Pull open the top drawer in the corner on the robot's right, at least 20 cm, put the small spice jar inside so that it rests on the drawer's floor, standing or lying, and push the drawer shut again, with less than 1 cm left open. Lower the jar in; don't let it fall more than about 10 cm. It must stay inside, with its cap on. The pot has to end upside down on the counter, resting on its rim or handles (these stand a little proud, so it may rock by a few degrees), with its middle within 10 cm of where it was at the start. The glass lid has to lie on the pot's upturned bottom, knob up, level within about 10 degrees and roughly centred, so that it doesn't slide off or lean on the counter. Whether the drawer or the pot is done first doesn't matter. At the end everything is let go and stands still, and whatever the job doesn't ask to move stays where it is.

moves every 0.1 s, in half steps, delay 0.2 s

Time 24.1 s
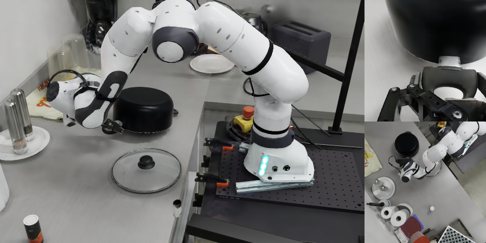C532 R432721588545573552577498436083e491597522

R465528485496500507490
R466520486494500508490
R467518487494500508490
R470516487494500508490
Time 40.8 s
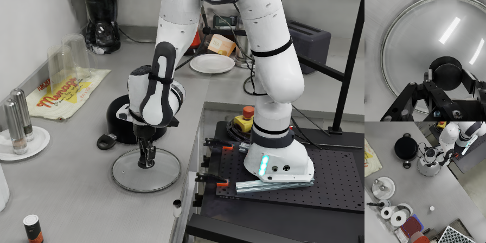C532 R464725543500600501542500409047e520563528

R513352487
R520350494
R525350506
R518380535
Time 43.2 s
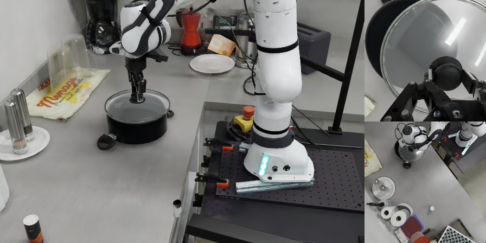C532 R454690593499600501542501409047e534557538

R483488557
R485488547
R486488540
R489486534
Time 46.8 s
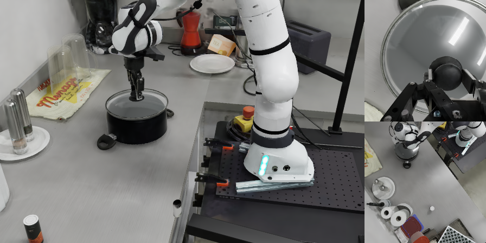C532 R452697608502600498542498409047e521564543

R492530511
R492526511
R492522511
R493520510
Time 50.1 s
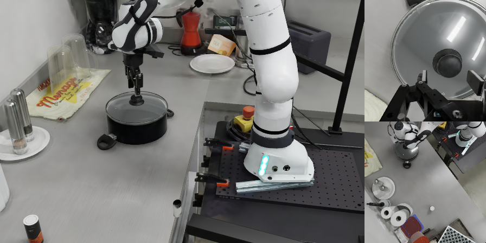C532 R449692611497600500543501410065e523563543

R513486496500502492500
R514490497500502492500
R513490499501502493500
R508490500501502493500
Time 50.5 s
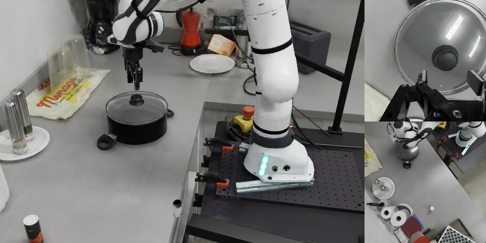C532 R449688610497600500543501410065e526561543

R504490499
R500490500
R499494501
R499496501
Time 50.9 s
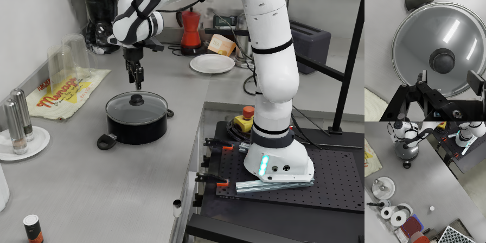C532 R451688610500600500543500409065e526561542

R499500501
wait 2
R503504503e499500501
R509506508501504499500e500500503
R520512517503510497500e499502507
R535518527504518493500e500504511
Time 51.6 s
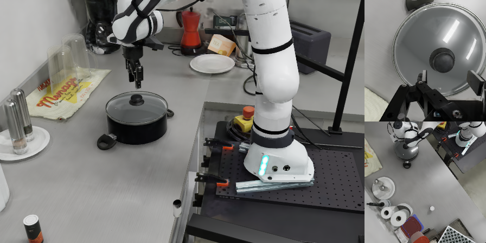C532 R451687610501600500542500409065e527561542

R551526537504524490500e499504518
R565536545506530489500e499506524
R575542549506536486500e497508528
R586548552507540484500e499510533
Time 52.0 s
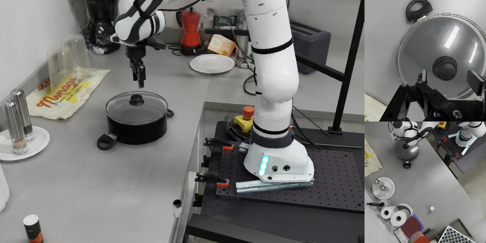C532 R455688614504600502534501406065e527561543

R593552554508544483500e499512535
R603554555511548483500e500512540
R609556555513552482500e503514542
R616558553514554483500e506514545
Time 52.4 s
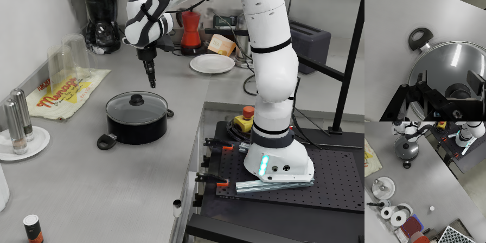C532 R468692623514599505514503401065e527562547

R620560552517556483500e509514548
R626560549517558483500e510516549
R627562545518558484500e513516552
R627562539520558486500e516516552
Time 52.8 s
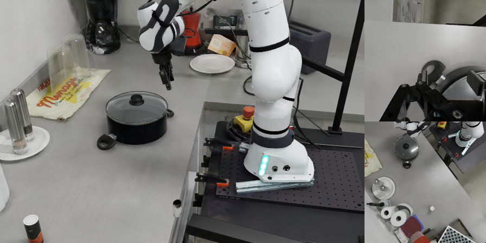C532 R487699632526596507487511401065e528563553

R630562534521558487500e520516554
R629562527523558489500e523516554
R626562521524556490500e527516552
R620562515525554491500e530518552
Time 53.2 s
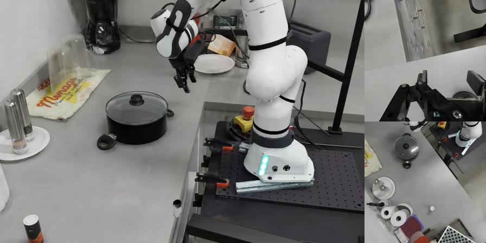C532 R509705640539592508460524412065e531565560

R616562508525552494500e533518552
R610562503525550494500e535518549
R605560497525548497500e537518548
R596558491524546499500e537516545
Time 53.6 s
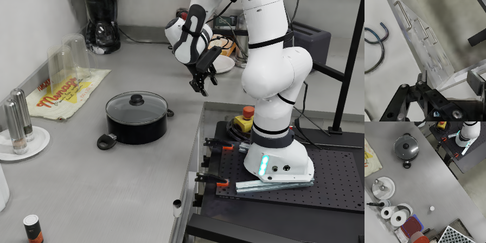C532 R527710644548587508442538428065e535567566

R588556486523542500500e538516541
R581556481521540501500e538516538
R572554479520536503500e538514535
R562552477518532504500e538514532
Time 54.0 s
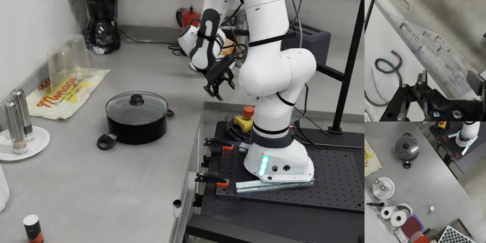C532 R547716645556583507429552453065e541569573

R552548476517530506500e535514530
R542546474516526507500e534512525
R534542474513522507500e530510521
R523540474509518508500e525510520
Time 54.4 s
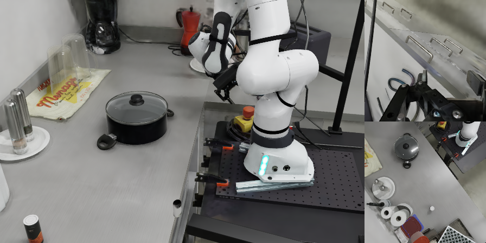C532 R559720644559580506424558472065e545571577

R513536476506512508500e521508516
R503532477503508508500e516506513
R493528479500504508500e511506508
R487526479499502510500
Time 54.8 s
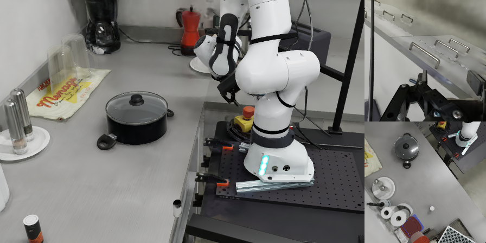C532 R565722643560580506422560483065e548572579

R483524480496500510500
R484524482496498510500
R486524480496498510500
R489520483497498508500
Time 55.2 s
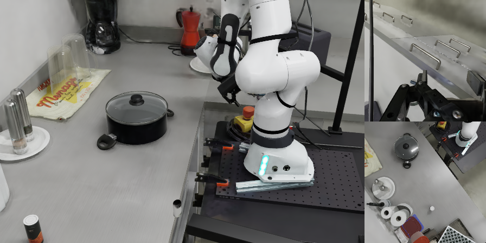C532 R566723643560580506422560485065e549572579

R494514489
R497506494
hold
hold
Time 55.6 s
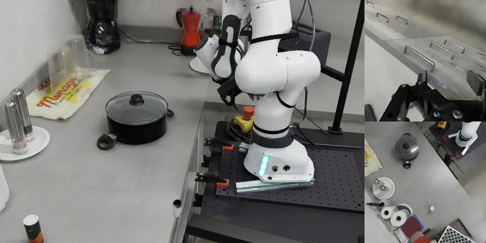C532 R565726641557582505419557484065e550572580

hold
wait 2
R510510504501502499474
R518520507503504500474
R534544511506506500476
